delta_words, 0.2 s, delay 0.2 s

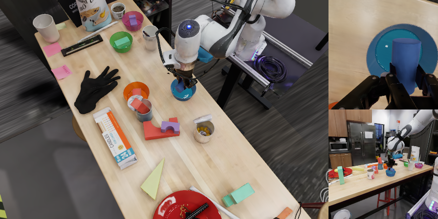R 82 898 581, 1 100 1, 70 0 -72, 31. Camera 976, 0 89 45, 100 0 0

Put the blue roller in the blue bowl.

R down 34 near 2 tipnear 1 close 31
